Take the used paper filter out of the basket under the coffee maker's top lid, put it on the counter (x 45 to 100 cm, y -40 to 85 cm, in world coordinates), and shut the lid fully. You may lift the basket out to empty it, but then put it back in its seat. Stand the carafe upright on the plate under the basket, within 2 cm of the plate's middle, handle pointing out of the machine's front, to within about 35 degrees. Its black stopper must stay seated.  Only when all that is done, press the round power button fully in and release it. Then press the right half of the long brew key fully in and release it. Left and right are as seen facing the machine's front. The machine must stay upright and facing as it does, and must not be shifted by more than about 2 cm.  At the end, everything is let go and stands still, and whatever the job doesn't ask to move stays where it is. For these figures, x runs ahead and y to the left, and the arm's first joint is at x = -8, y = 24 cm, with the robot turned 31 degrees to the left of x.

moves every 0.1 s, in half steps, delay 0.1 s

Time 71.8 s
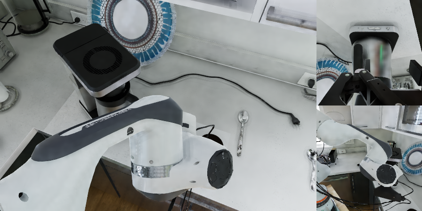C555 R487664332458572555421501438063e427567229

R506508498500500503516
R510504500501500502507
R511502502
R509502503
R508500504
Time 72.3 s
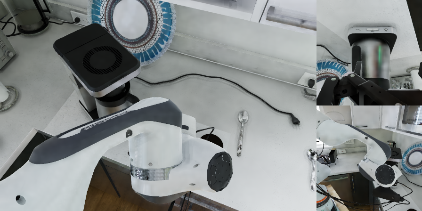C555 R486665330458572555421500439087e427567229

R506500508
R504498509
R503496508
R502498506
R501498504
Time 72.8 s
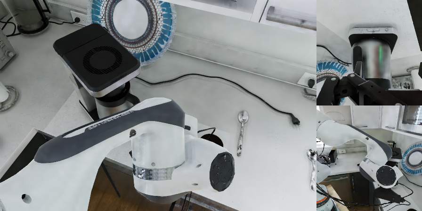C555 R487665330457572555421499439087e428567229

hold
hold
hold
hold
hold
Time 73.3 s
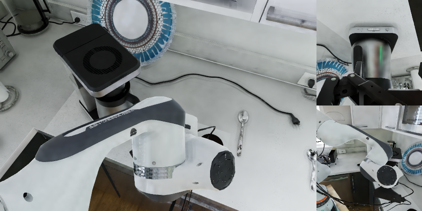C555 R487665331457572555421500438087e428568230

hold
hold
hold
hold
hold
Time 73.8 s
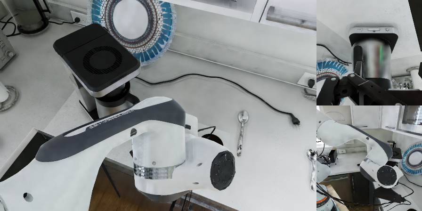C555 R487665331457572555421500438087e428568230

hold
hold
hold
hold
hold
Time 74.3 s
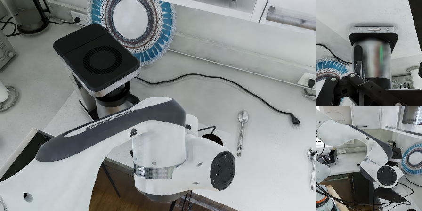C555 R487665331457572555421500438087e428568230

done
